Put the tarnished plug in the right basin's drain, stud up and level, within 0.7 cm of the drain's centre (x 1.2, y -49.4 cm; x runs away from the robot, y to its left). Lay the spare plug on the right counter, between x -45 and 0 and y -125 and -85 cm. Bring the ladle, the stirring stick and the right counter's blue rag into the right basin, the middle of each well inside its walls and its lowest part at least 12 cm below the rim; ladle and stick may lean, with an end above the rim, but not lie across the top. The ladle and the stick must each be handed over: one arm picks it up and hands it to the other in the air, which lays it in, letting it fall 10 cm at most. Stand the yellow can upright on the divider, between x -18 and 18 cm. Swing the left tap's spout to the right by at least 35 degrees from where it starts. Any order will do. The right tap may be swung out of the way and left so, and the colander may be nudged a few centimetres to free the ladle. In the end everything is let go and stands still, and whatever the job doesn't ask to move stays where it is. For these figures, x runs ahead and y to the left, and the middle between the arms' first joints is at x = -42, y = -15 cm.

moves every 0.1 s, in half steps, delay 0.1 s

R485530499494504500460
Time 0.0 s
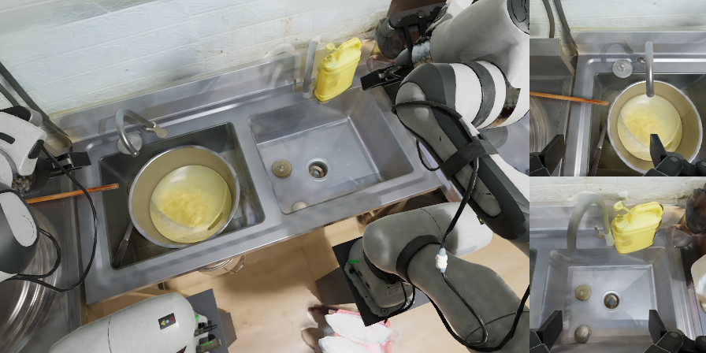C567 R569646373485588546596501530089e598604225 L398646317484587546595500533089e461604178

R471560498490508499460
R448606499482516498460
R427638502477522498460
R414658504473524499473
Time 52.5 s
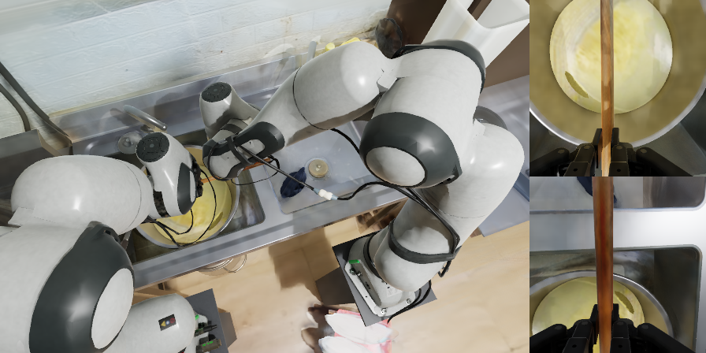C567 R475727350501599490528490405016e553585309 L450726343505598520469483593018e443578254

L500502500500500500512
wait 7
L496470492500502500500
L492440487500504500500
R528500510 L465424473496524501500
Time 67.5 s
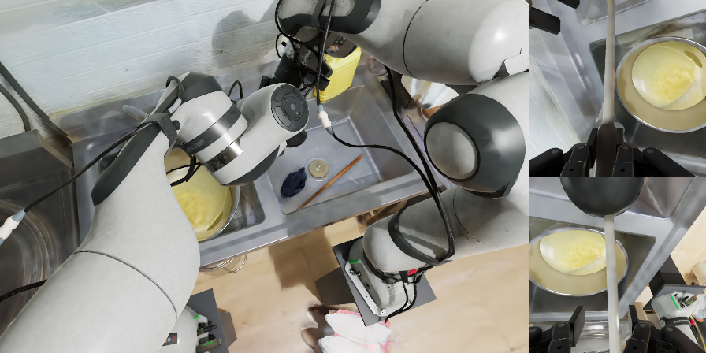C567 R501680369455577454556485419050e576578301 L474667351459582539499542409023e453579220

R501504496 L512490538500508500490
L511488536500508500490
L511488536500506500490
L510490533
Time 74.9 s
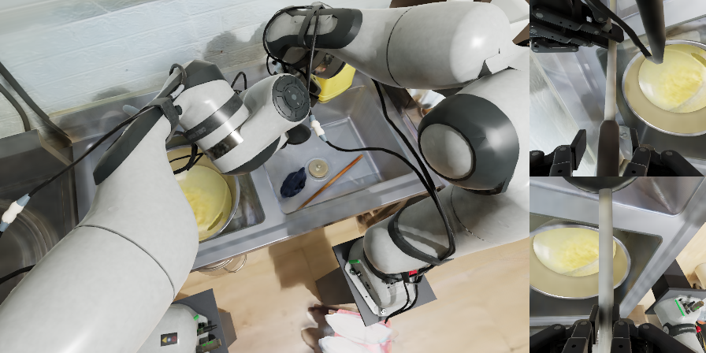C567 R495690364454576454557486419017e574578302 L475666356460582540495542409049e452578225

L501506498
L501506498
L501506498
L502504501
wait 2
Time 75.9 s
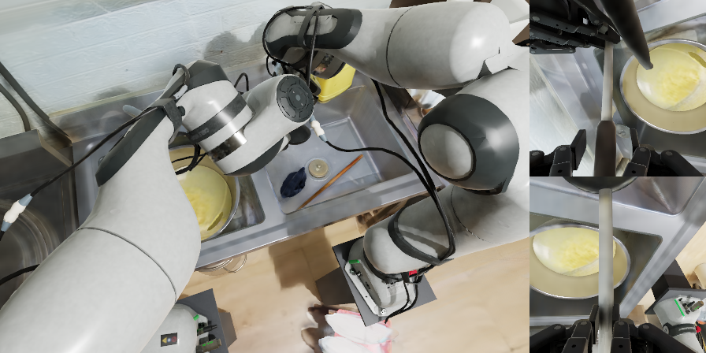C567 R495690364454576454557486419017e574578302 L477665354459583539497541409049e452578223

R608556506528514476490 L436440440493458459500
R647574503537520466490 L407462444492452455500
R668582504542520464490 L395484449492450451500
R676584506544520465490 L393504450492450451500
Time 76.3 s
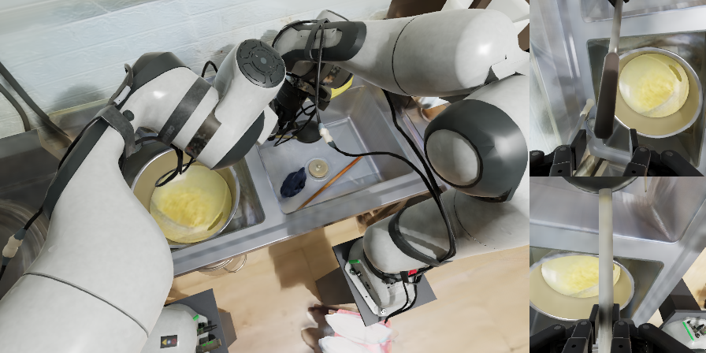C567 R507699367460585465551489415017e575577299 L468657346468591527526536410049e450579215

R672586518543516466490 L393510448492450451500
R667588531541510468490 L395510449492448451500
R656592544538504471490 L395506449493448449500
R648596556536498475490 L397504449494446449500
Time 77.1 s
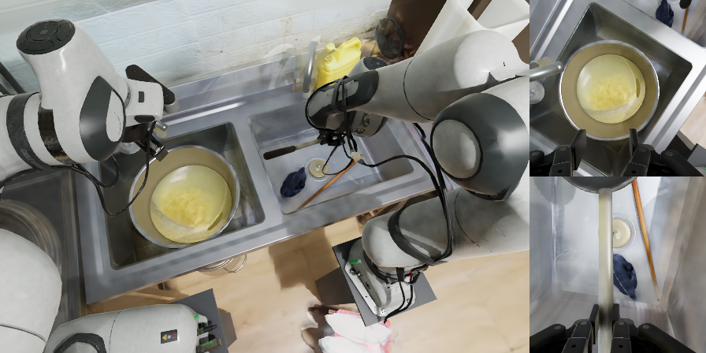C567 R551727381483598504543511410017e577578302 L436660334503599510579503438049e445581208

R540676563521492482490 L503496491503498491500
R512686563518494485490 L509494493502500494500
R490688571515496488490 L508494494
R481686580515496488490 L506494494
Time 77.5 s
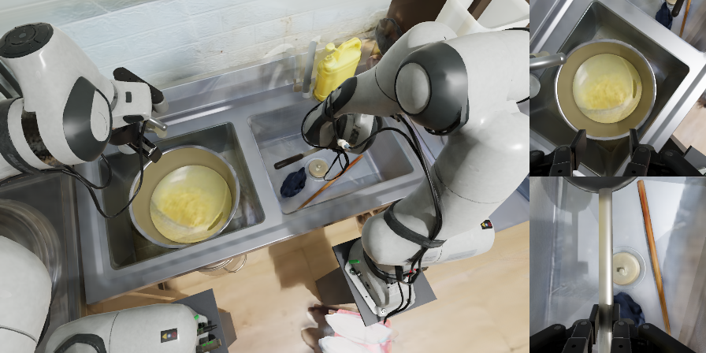C567 R558750389492599514545516412017e574590329 L435660333507599509581500441049e445581207

R476678593513496488490 L506494496
R473668603513496488490 L502496494
R477654596513496488490 L501498496
R482640583513496486490
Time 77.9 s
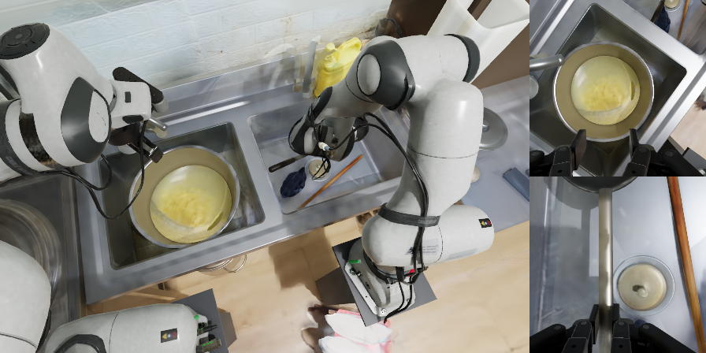C567 R554776401495598517545517413017e570613352 L436659333508599510581500442049e445582206

R493618557511496487490
R501600534511496487490
R505562521510496489490
R510530514510496491490
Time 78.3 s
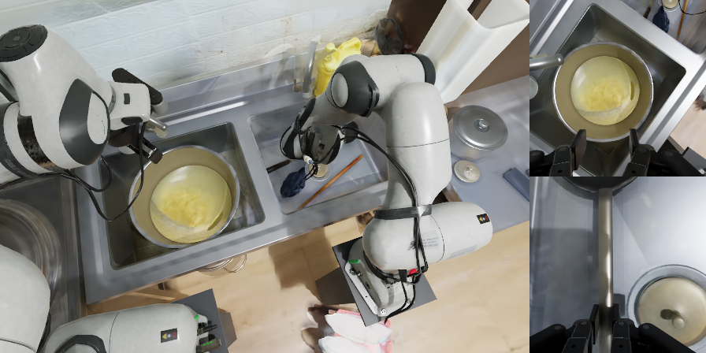C567 R551795408498598519546518413017e563631360 L435659332508599511581500441049e445582206

R509504510507496492490
R510490508507496492490
R509488505506496494490
R510488501505496493490
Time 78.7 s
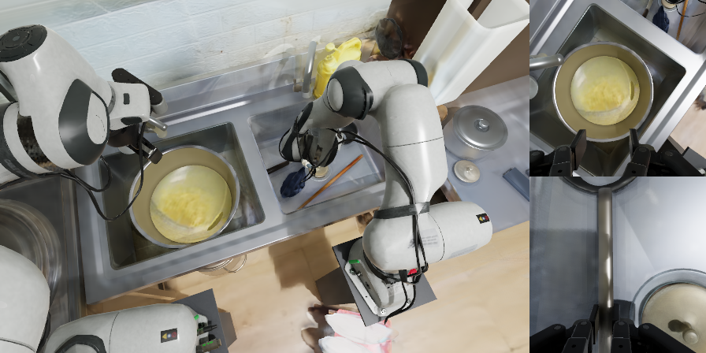C567 R551798409499598520546519413017e562636361 L435659332508599511581500441049e445582206

R509490499505496493490
R508492496502496494490
R504492495
R503494492
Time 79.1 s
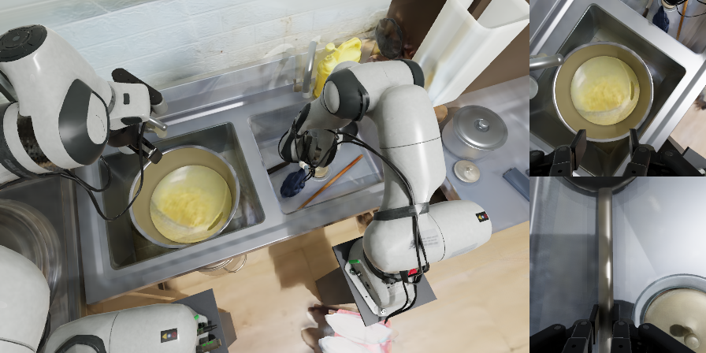C567 R552798410501597522548519414017e560636361 L435659332508599511581500441049e445582206

R505494493
R506494496
R503494497
R501494498
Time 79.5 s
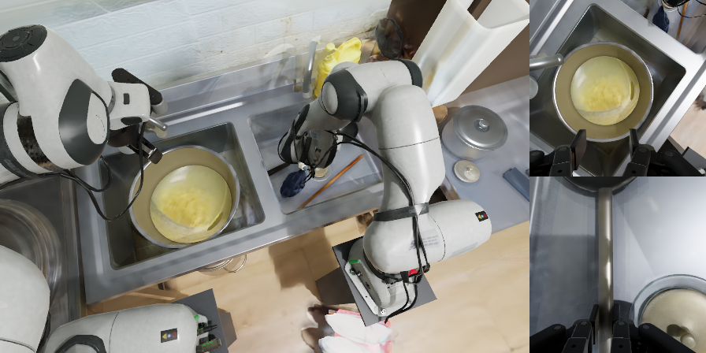C567 R552798409502597523548519415017e559636360 L435659332508599511581500441049e445582206

R498496499
hold
hold
hold
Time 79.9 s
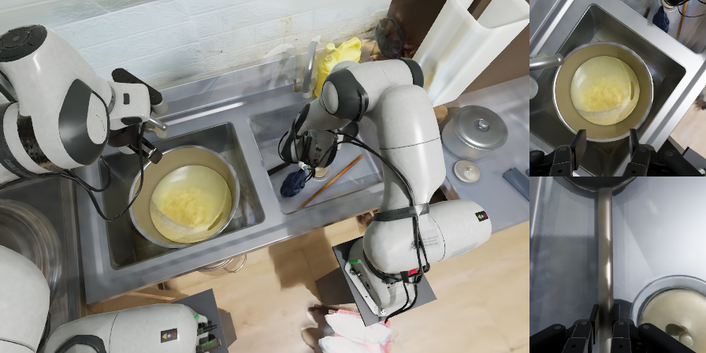C567 R553797410502597523549519415017e560635360 L435659332508599511581500441049e445582206

hold
hold
hold
hold
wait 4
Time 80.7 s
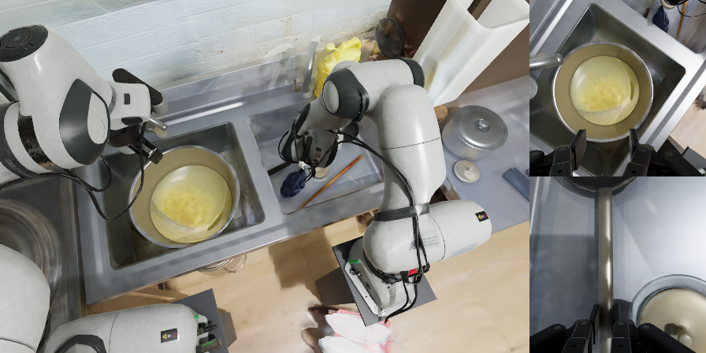C567 R553797409501598522548519414017e560635360 L435660332508599510581499441049e445582206

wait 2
L499496502
R499500502500500500519 L499496502
R499500502500500500519
R499500502502500501519
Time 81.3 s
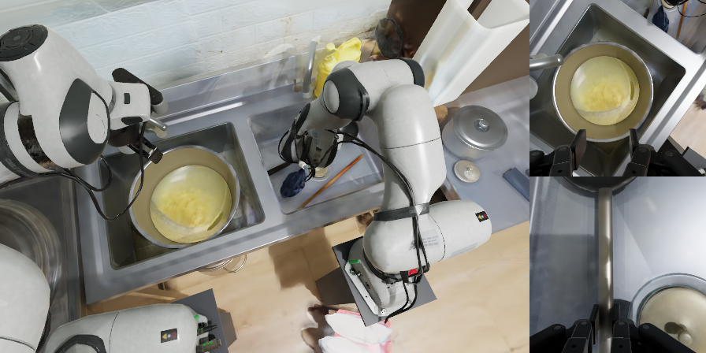C567 R552797409501598522548519414020e560635360 L435660332508599510581499441049e445582206

R499500502502500501512
hold
hold
hold
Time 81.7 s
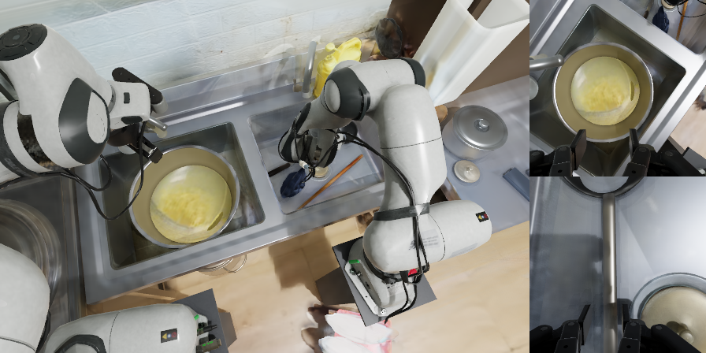C567 R552797409501598522548519414036e560635360 L435659332508599511581500441049e445582206

hold
hold
hold
R503504499
R505474491
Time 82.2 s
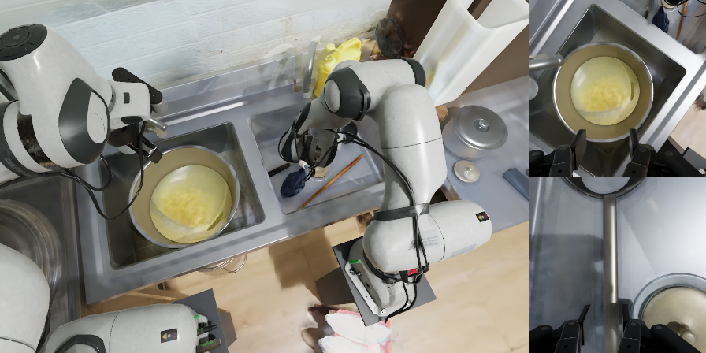C567 R552797410501597523548519414036e561634360 L435659332508599511581499441049e445582206

R508444484
R514394471497498501500
R519350458494496504500
R533322442488494511500
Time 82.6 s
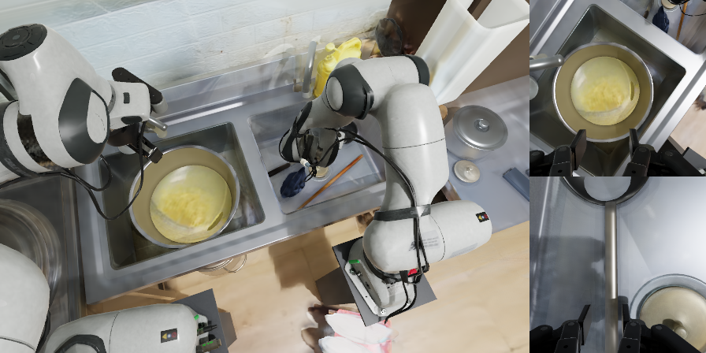C567 R553791409501597524548520415036e562629358 L435659332508599511581499441049e445582206

R543312426482494515500
R551308420479492518500
R555310422479490518500
R548310434480492514500
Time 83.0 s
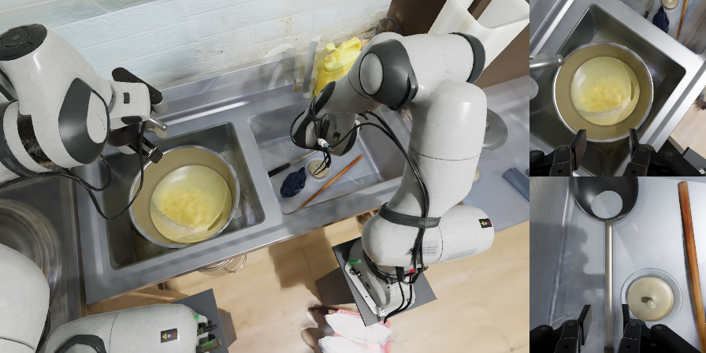C567 R558767403494598518549519415036e572606347 L435659332508599511581499441049e445582206

R537310447484492509500
R523308466490494505500
R512308479493498502500
R504308489494502500500
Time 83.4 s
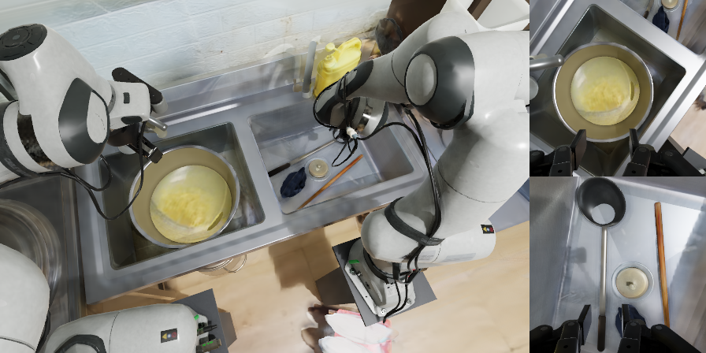C567 R566740399488599511553516417036e580586323 L435659332508599511581499441049e445582206

R500310494494504498500
R500312500494504498500
R502314507494506498500
R502316524497506497500
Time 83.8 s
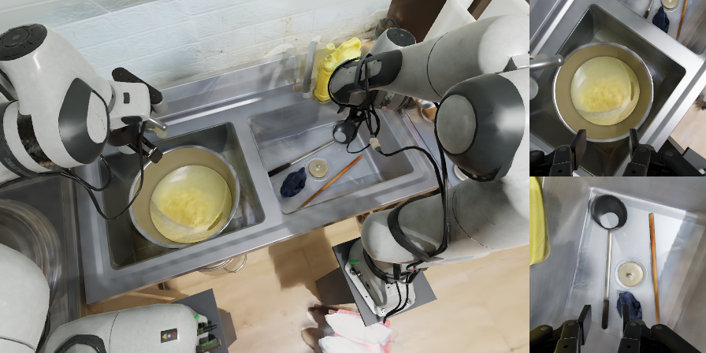C567 R567713399489599509555514418036e581577300 L435659332508599511581499441049e445582206

R505318540497504497500
R507336572501502496500
R509354601504502495500
R508392634506500494500
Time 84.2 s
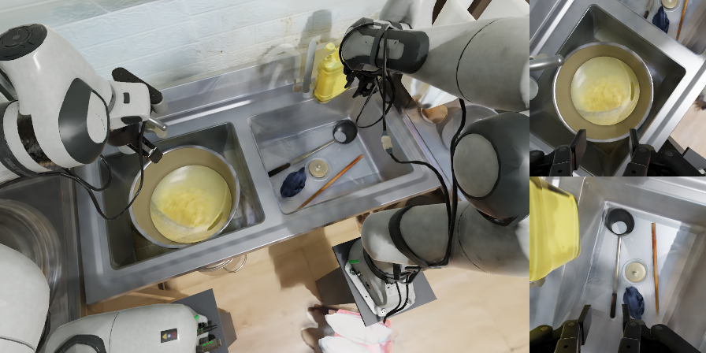C567 R567688405490599511557515419036e582576288 L435659332508599511581499441049e445582206

R507424657506498494500
R507462674504496495500
R508488683503494499500
R510514665496494505500
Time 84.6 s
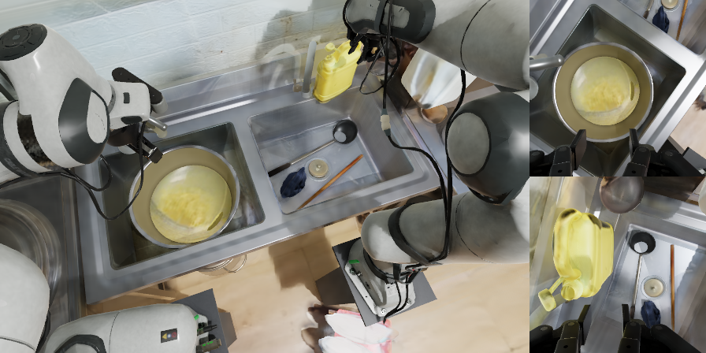C567 R568674424491598519559520422036e582577296 L435659332508599511581499441049e445582206

R516528643493494508500
R509522596492496510500
R499510559493498508500
R492496529494500506500
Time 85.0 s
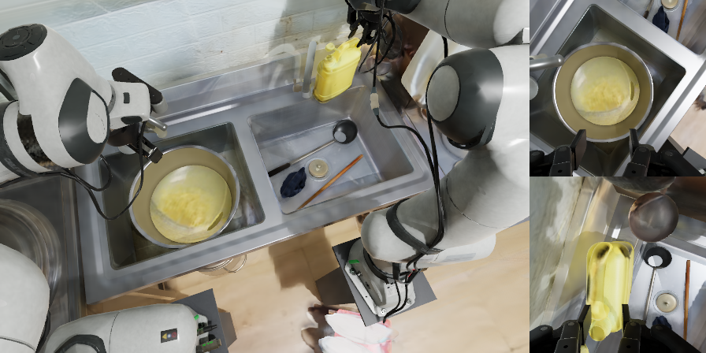C567 R571678442489598518562521424036e582581314 L435659332508599510581499441049e445582206

R485486512495500507500
R485484507496500505500
R485486505496500505500
R490490505
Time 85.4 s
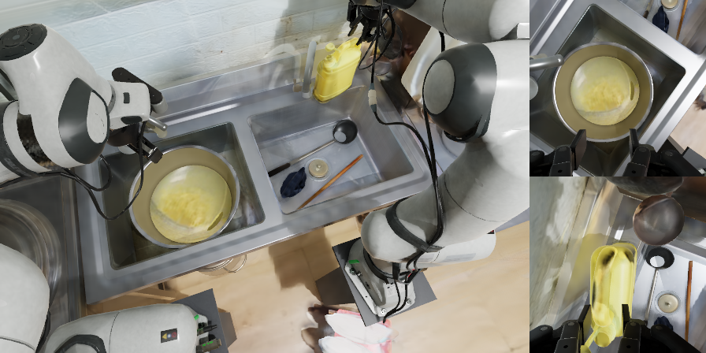C567 R571678444488598517562521424036e583582317 L435659332508599510581499441049e445582206

R492496506
R494504506
R496508505
R499508504
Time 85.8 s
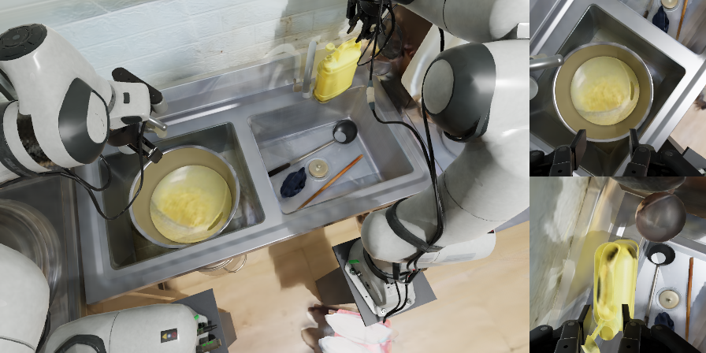C567 R570676445487598516562521424036e582582317 L435659332508599510581499441049e445582206

R501504503
hold
hold
hold
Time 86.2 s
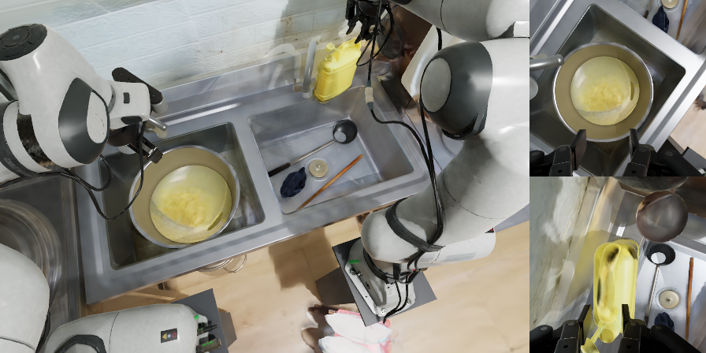C567 R570677445487598516562521424036e582583318 L435659332508599510581499441049e445582206

hold
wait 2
R497514501500502500514
R494530504500502500514
R491546507500504500514
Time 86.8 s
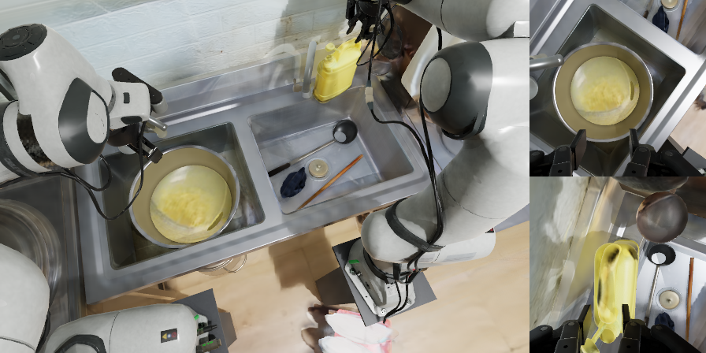C567 R570677445487598516562521424042e582583319 L435659332508599510581499441049e445582206

R487560512
R487564514
R487562512502506501500
R490544509502506501500
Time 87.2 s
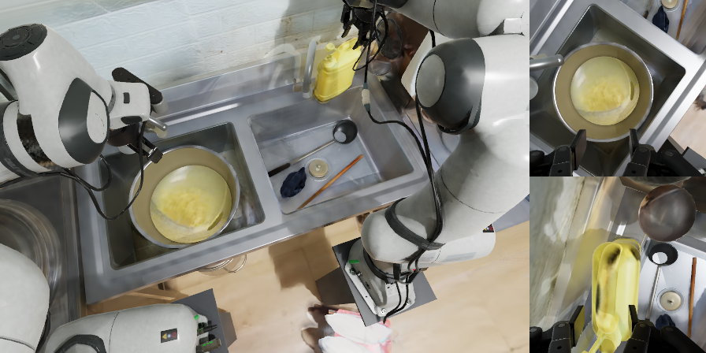C567 R568684447487598515562520424050e582584322 L435659332508599510581499441049e445582206

R494526504502506501500
R497510501504506499500
R497502501504506499500
R498502499504506499500
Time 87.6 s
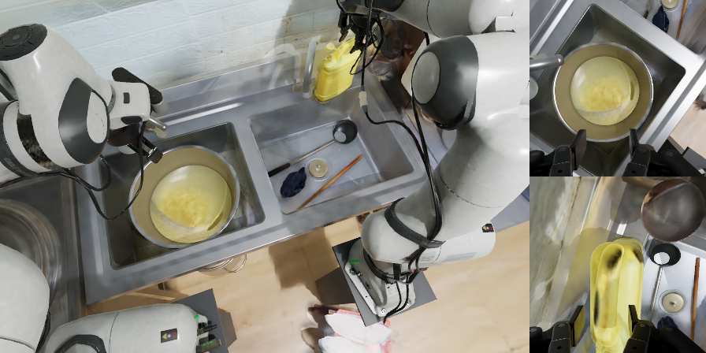C567 R568688448487598515561520424050e582586324 L435659332508599510581499441049e445582206

R498502495
R498502493
R500500494
R500496494
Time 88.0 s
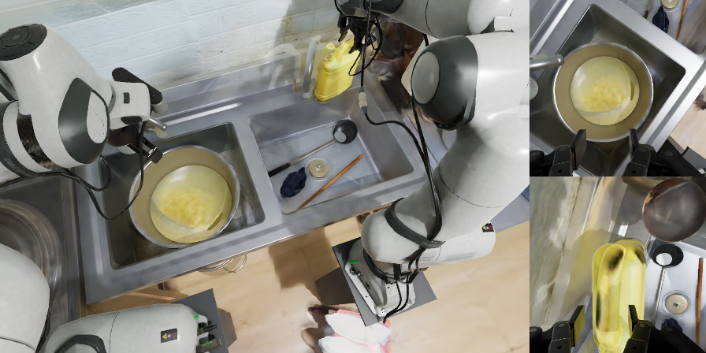C567 R567689448487598517560521423050e581585324 L435659332508599510581499441049e445582206

R502494494
R501494496
R501496496
hold
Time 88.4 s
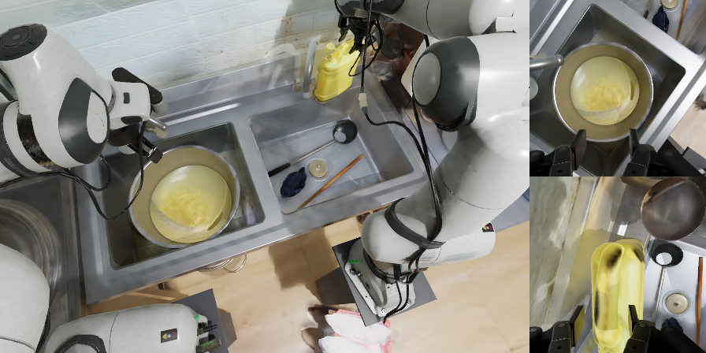C567 R567689448487598517559522422050e581585323 L435659332508599510581499441049e445582206

hold
hold
hold
hold
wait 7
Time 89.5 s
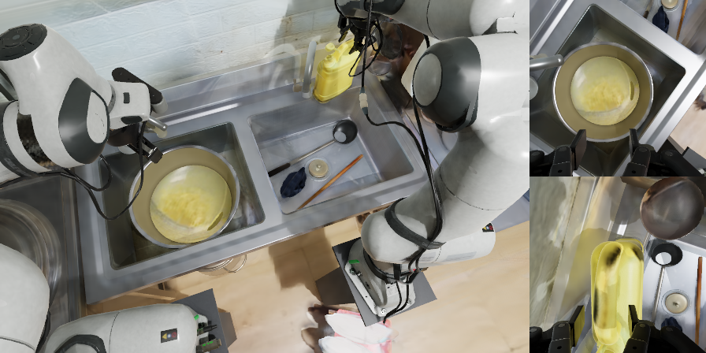C567 R567689447487598517559521422050e581585323 L435659332508599510581499441049e445582206

hold
R501502503500500500460
R501502503500500500460
R501500503500500500460
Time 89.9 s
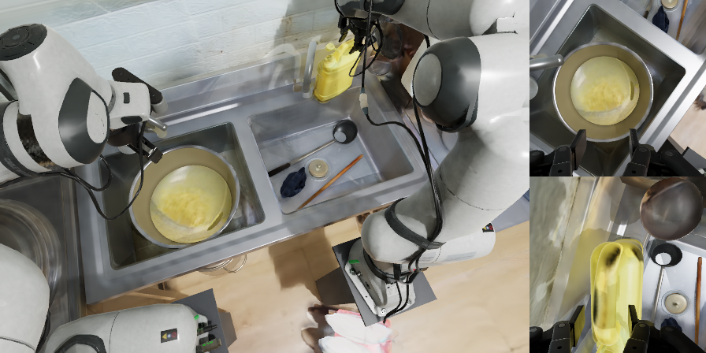C567 R567689447487598517560521422042e581585323 L435659332508599510581499441049e445582206

R499502502500500500466
R499502502499500502476
R499502502498500499476
R499502502498500499476
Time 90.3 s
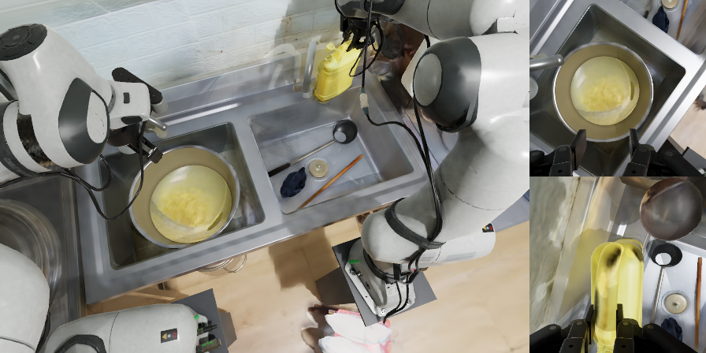C567 R568689447487598517560521422024e582585323 L435659332508599510581499441049e445582206

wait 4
R503476492
R507450481
R508440435499496497490
R508430393502492494490
R506430350505486491490
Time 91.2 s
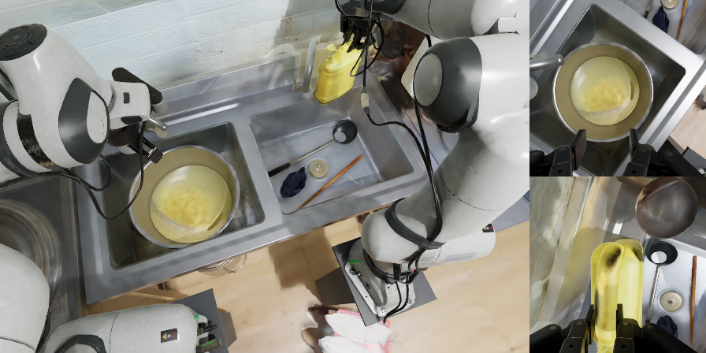C567 R568688445489598514560518422024e582584320 L435659332508599510581499441049e445582206

R501434314507482487490
R488444292506474489490
R475452286506468494490
R461458289507462498490
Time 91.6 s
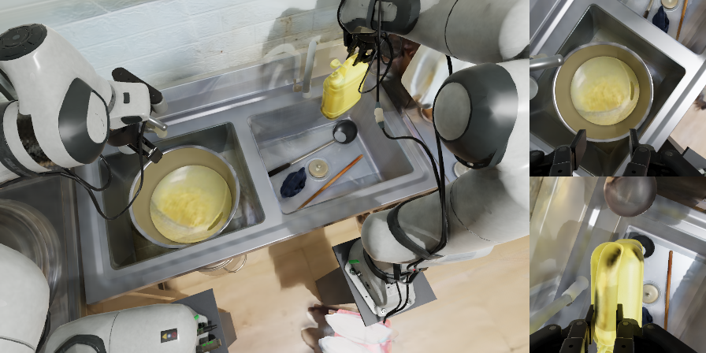C567 R568684424494599512567513427024e582578303 L435659332508599510581499441049e445582206

R453462295508456503490
R441464306507450509490
R428464312506446513490
R404466327505442517490
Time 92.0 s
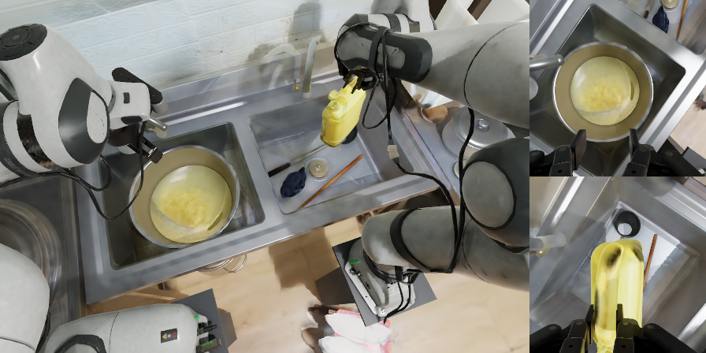C567 R562682396494599509581510442024e583576279 L435659332508599510581499441049e445582206

R387468340506438519490
R360472366505434521490
R343476386505432521490
R329478415504430518490
